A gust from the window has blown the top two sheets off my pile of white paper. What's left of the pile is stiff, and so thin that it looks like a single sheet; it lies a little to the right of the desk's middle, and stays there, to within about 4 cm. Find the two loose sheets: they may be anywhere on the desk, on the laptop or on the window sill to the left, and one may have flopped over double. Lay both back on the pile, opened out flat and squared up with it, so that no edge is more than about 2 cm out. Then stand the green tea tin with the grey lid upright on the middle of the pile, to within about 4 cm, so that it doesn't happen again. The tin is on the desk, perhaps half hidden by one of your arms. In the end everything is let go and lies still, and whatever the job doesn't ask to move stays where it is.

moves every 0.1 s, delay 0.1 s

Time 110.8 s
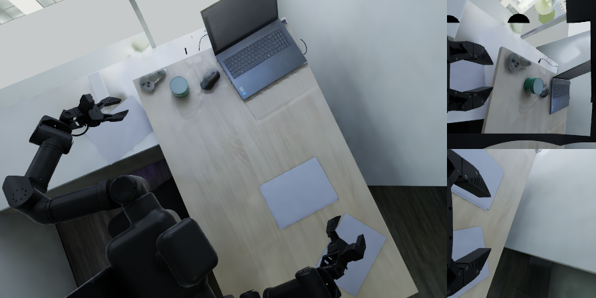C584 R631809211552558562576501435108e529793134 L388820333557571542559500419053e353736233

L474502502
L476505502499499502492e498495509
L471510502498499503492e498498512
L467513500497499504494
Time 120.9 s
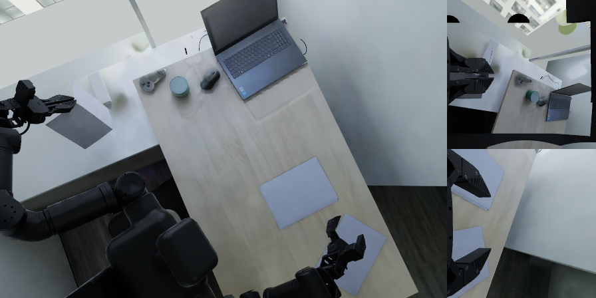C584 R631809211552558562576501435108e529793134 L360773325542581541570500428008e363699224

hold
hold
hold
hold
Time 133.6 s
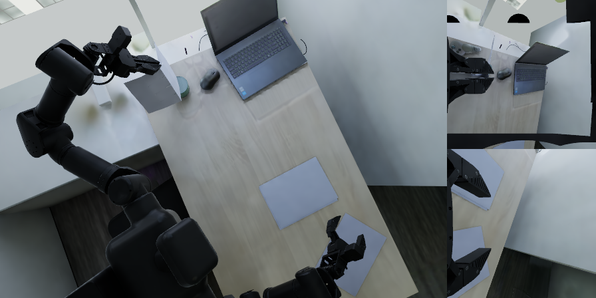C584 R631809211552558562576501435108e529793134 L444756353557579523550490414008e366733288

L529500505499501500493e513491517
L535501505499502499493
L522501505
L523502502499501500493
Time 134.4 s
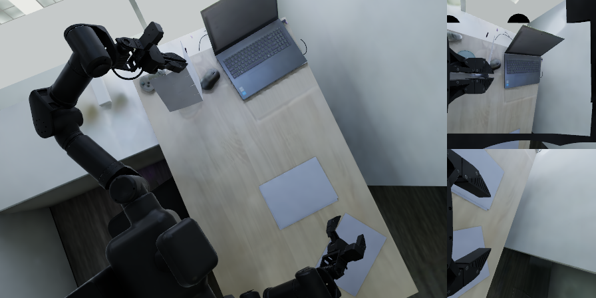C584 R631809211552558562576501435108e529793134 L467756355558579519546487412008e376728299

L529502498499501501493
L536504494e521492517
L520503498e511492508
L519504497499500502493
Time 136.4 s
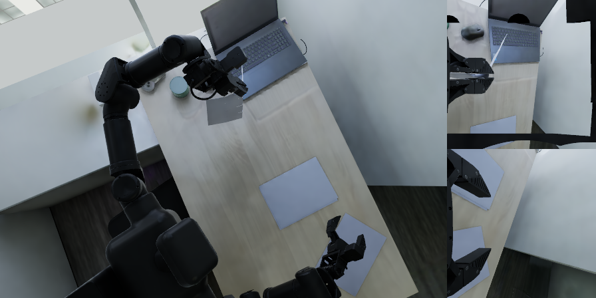C584 R631809211552558562576501435108e529793134 L521762333548587510542487410009e421732320

L526505488499499503493
L532507482498500504493e528490501
L520504491e515488500
L518504491500499502493
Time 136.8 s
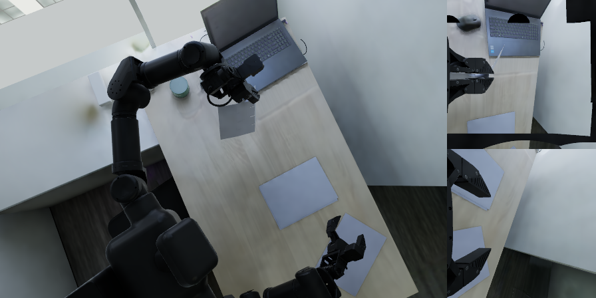C584 R631809211552558562576501435108e529793134 L531763328545589509543487411009e429731320

L523505486499499502493
L529508479499501503493
L517505489
L516505488499499502493e513490498
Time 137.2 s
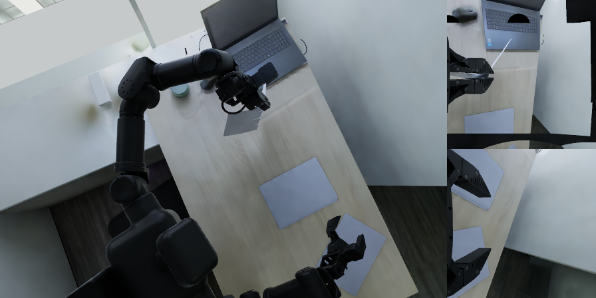C584 R631809211552558562576501435108e529793134 L541765320543590508542488410008e439729319

L521505484498498503493e517487496
L525507477498500503493
L523508477499500503493
L522508477498499503493
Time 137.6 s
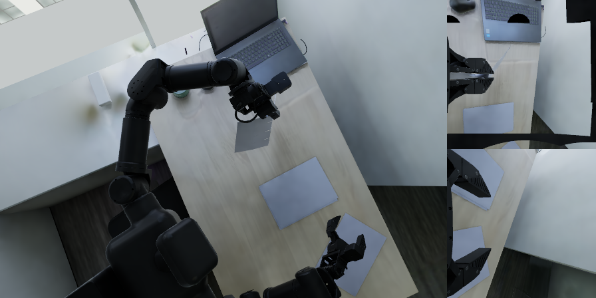C584 R631809211552558562576501435108e529793134 L550767312540592506544487411008e447726318

L522508475498499502493
L521509476498499502493e519492493
L520510474498500502493e520490492
L520508475499500502493
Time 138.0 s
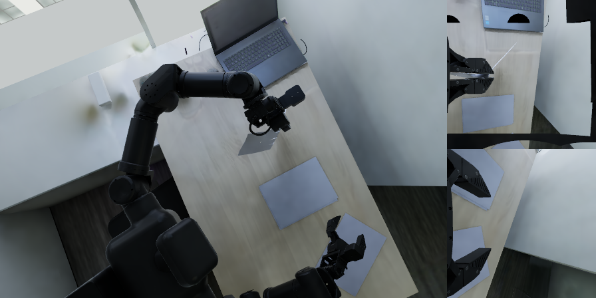C584 R631809211552558562576501435108e529793134 L559769302538592503544485411008e454725315

L520508475499499502493
L520508474498499503493
L518509477498499503493
L512507487
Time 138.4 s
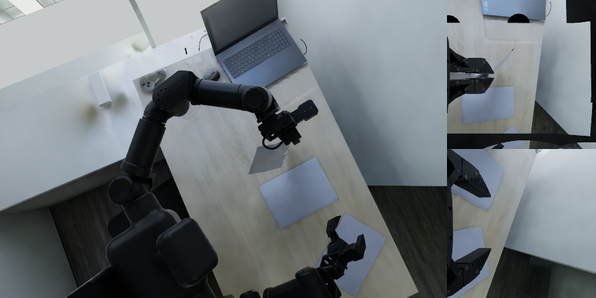C584 R631809211552558562576501435108e529793134 L567771290536593501544484412008e463723311

L509507490
L509506490499499501492
L509507489e510495493
L508506493499499502493e508495494
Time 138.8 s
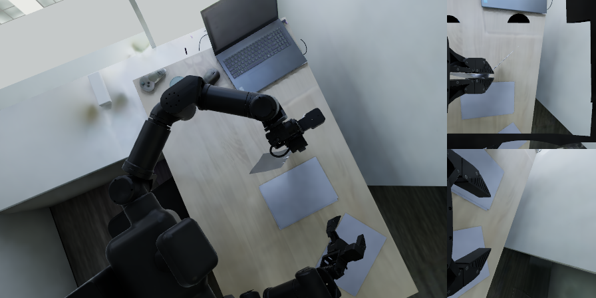C584 R631809211552558562576501435108e529793134 L572773284535594499544483412008e469723308

L506503496
L505503497
L504503497
L504503497
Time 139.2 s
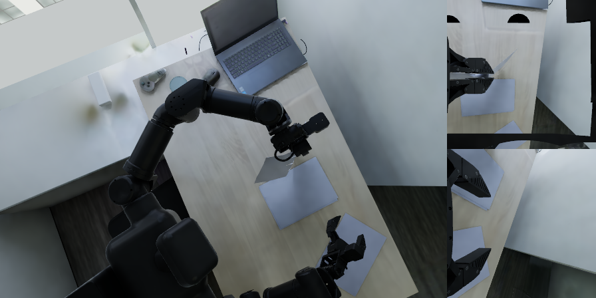C584 R631809211552558562576501435108e529793134 L574773281534594499544483412008e472722306

L504504497499499501493
L503504498
L501504500
L500503501
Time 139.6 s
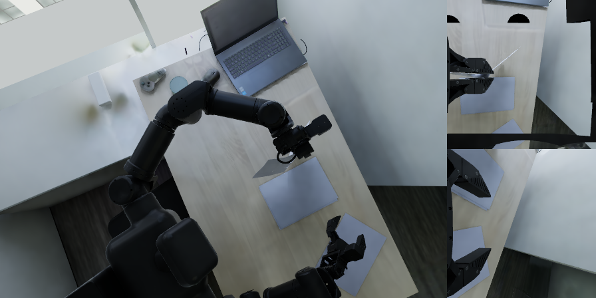C584 R631809211552558562576501435108e529793134 L576774279534594499544483412008e473722305

L500503502
L500503502
L500503501
L500501501
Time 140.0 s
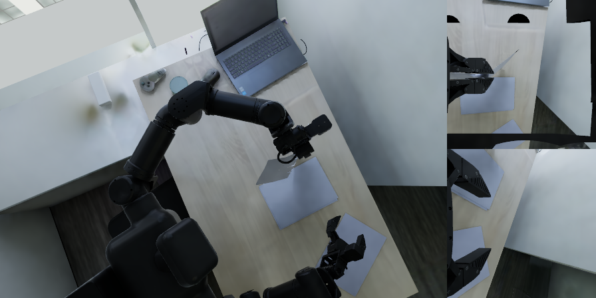C584 R631809211552558562576501435108e529793134 L576774280534594499545483412008e473722304

L500501500
hold
hold
hold
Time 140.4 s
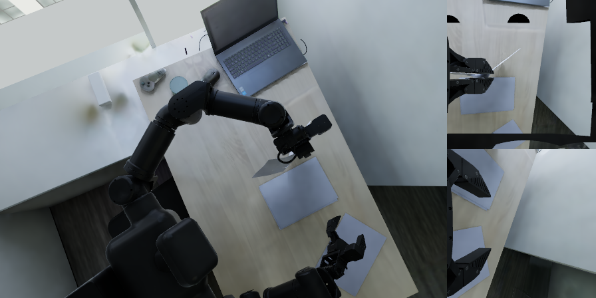C584 R631809211552558562576501435108e529793134 L576774280533594499545483412008e473722304

hold
hold
hold
hold
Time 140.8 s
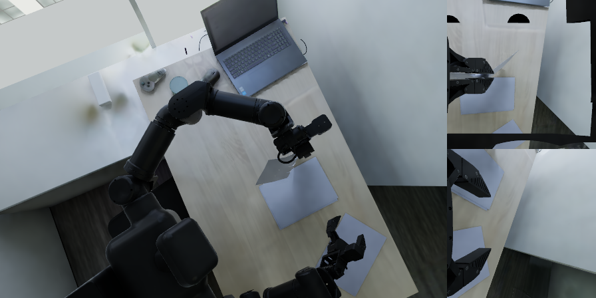C584 R631809211552558562576501435108e529793134 L576774280533594499545483412008e473722304

hold
hold
hold
hold
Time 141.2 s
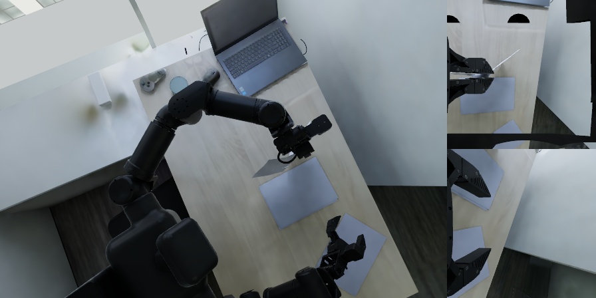C584 R631809211552558562576501435108e529793134 L576774280533594499545483412008e473723304

hold
hold
hold
hold
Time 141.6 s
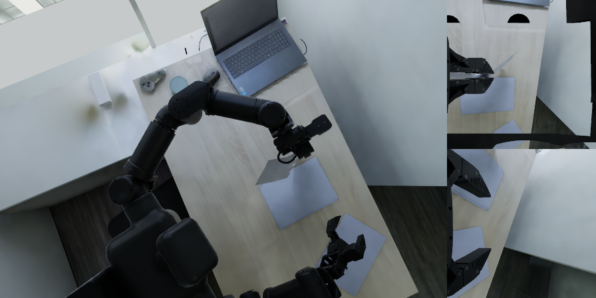C584 R631809211552558562576501435108e529793134 L576774280533594499545483412008e473723304

hold
hold
hold
hold
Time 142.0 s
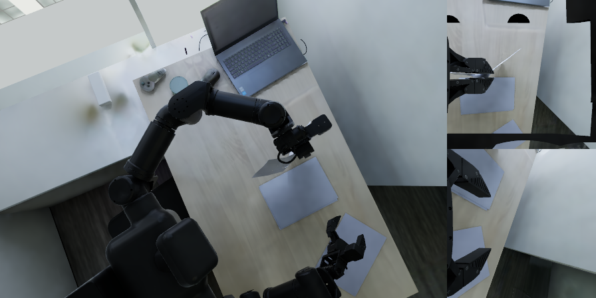C584 R631809211552558562576501435108e529793134 L576774280533594499545483412008e473723304

hold
hold
hold
hold
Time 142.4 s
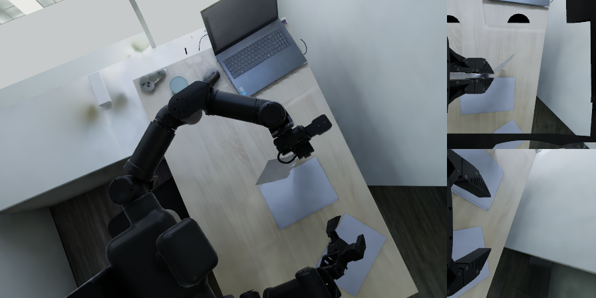C584 R631809211552558562576501435108e529793134 L576774280533594499545483412008e473723304

hold
hold
hold
hold
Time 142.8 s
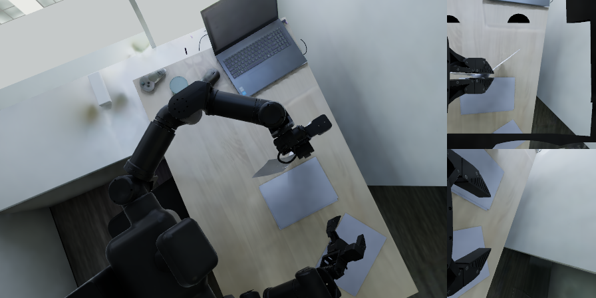C584 R631809211552558562576501435108e529793134 L576774280533594499545483412008e473723304

hold
hold
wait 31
L493505499501500498493
L486509497502500497493
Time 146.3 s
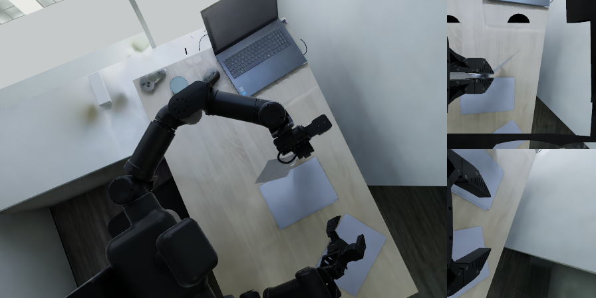C584 R631809211552558562576501435108e529793134 L575775280534594500545483412008e471724306

R493501506498501501500 L477515493502500496493
R485503511497502503500 L473518490502499494493
R485500515 L477516491501500495493
R481501518497501503488 L479513491502501495493
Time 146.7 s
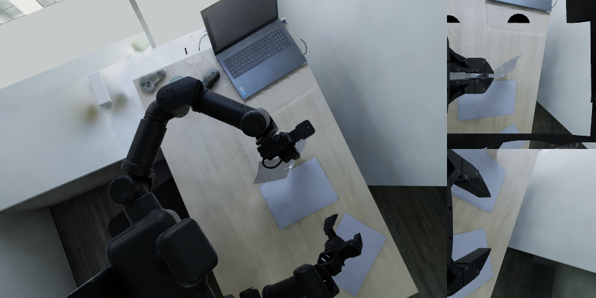C584 R627810213552561560575501434108e529794138 L566782278540591504545483412008e461729313

R475504521494503505488 L480512495503499493493
R469501530495502505490 L476516493503499493493
R481498521498501502494 L484511494501500496493
R481499520498501503491 L484510498501500496493
